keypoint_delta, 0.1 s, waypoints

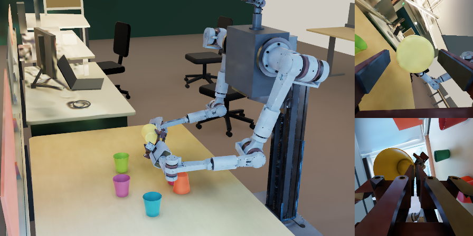R -119 765 1817, -6 -7 -100, 23 97 -8, 3. L -117 732 1750, -30 -12 95, 56 -82 8, 77. Camera 954, 0 34 94, 100 0 0

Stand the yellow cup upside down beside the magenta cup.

R501500499502504499500495500 L500501508486521499515478502
